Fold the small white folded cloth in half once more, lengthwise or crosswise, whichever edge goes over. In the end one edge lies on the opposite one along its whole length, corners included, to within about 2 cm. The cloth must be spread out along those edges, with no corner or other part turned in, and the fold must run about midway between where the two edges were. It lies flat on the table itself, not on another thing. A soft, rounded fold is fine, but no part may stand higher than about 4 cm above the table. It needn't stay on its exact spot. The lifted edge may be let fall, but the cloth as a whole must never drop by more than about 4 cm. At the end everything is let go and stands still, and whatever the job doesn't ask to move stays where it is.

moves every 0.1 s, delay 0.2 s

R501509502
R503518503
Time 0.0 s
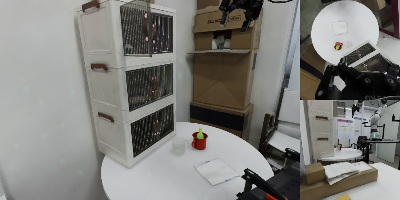C517 R569489405476596516406482471087e623423283

R505533507498499500494
R506541508498499500494
R507552511497499500490
R507559512498499500495
R508563512497499500490
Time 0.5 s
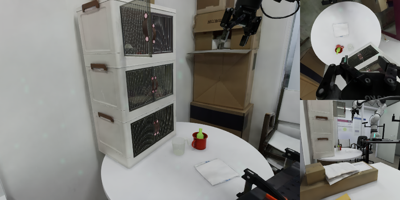C517 R571506408477596512406481470080e621421289

R507562514498499500494
R507560513498499500488
R507560513498499500494
R508561512497499500489
R507561513497499500495
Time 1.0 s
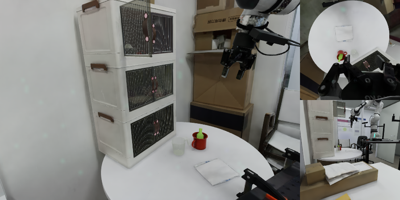C517 R576541414478597506407481470063e612418313

R507561514497498500490
R507561514498498500494
R507561515498499500490
R507561514498499500494
R506560514497499500490
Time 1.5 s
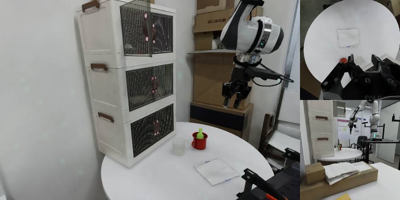C517 R581570419479598501407480469051e599424339

R508561514497499500494
R507561515497499500490
R507561515498499500494
R507562515499499500494
R507561514
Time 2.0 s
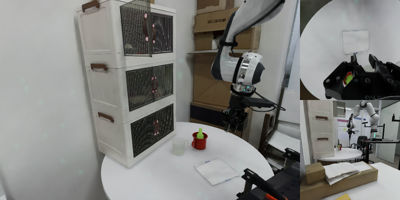C517 R585602425480598494407480469035e589443365

R506554513
R505546512
R502532510
R502524507
R500512504
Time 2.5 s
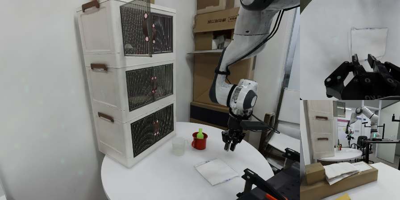C517 R589628430480598494407479469033e589463381

R499503502
R499498502
R499499501
hold
hold
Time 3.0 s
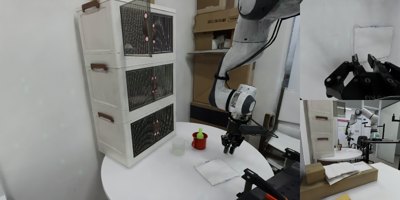C517 R589631431480598494407479468033e590469383

R501509500
R502518500
R504530500
R504534500500501500500
R503528501
R501520502
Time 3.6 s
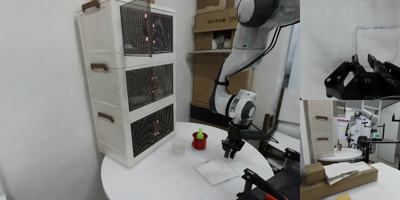C517 R590643429480598494407479469033e591476386

R499512503
R499510502
R500509501
R500508501
R500504502500500500467
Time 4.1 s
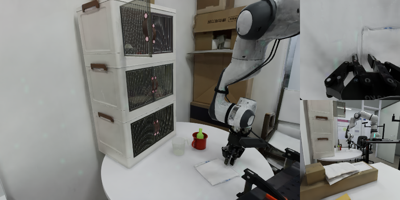C517 R591648430480598494407479469033e592482388

R500504502500500500467
R500504501500500500471
R499504499499500500481
R500503500500500500490
R500502500500500500491
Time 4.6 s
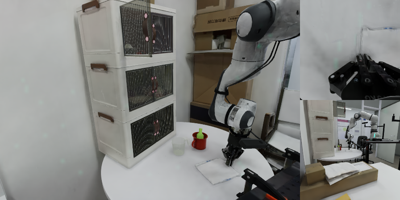C517 R591649430480598494407479469010e592483388

R500502500500500500491
R500502500
R500502500
R500502500
R500502500
R500502500
R500502500
R500502500
R500502500
R500502500
R500502500
R500502500
R500502500
R500500500503500490491
R500499500506500481491
R498498498508500474491
R496498496507500475491
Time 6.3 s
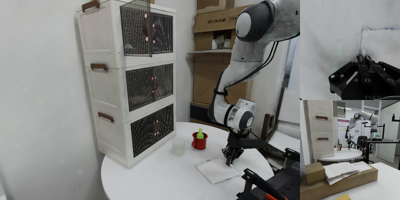C517 R592649431491600499405491469010e584485385

R500498498506500477491
R502498499506500477491
R500486499504501485491
R498475498502501493492
R494458498499502499492
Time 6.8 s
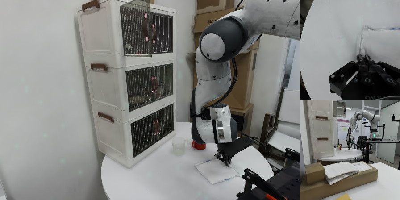C517 R589647430531594512411533470010e553488369

R490448499499502499492
R472453489499503498492
R462461482501503498492
R462477483500503499492
R464487487500504500492
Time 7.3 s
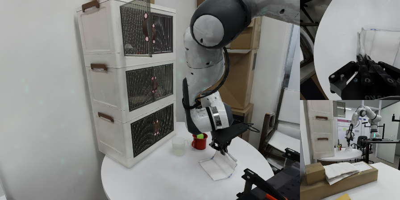C517 R577625426533594511410534473010e541478353

R463502488499504500492
R460510488500503499492
R464520488500503499492
R468525490500503499492
R474526493
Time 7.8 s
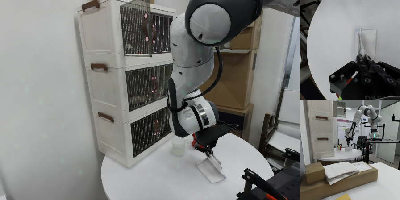C517 R557629419534594509409535478009e534480341

R476524495500502500492
R482519495
R486514496500502500492
R494508497
R499503500
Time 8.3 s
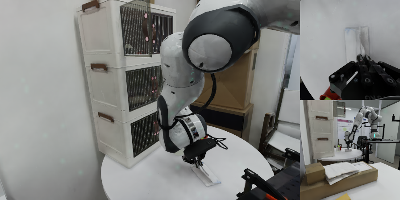C517 R548639416534594508408535481009e531489339

hold
hold
hold
hold
R500499500500500500528
R501500500500500500528
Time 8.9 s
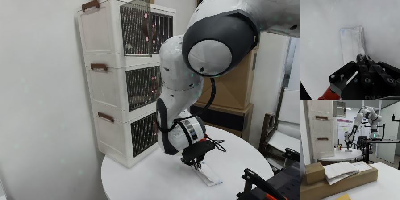C517 R548640416534594508408535481010e531489338

R499492499500500500540
R497485499500500500537
R495468502499500504540
R496457505498500507540
R499453509497500509539
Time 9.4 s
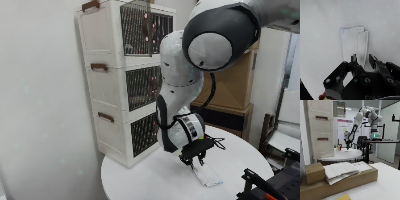C517 R546634416532594507408533481048e532483339

R501457510496500510530
R502479504498499505521
R501495500500499501512
R500506497
R499504499
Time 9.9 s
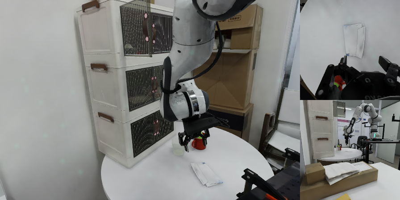C517 R546617419520598503404520480087e539467343

R500500502
R501499502
hold
hold
hold
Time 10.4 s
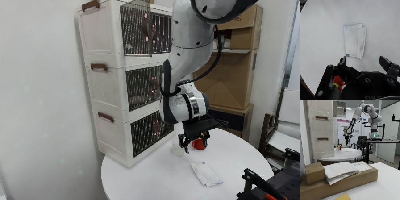C517 R546618419521598504404522480087e538468342

hold
hold
hold
hold
hold
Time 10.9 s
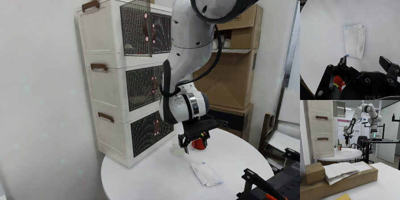C517 R546618419521598504404522480087e538468342

hold
hold
hold
hold
hold
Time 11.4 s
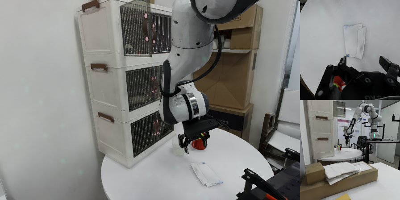C517 R546618419521598504404522480087e538468342

hold
hold
hold
hold
hold
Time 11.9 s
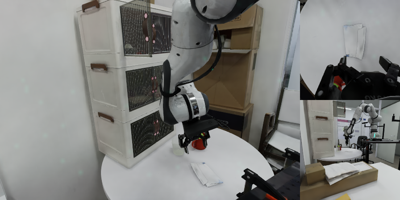C517 R546618419521598504404522480087e538468342

done
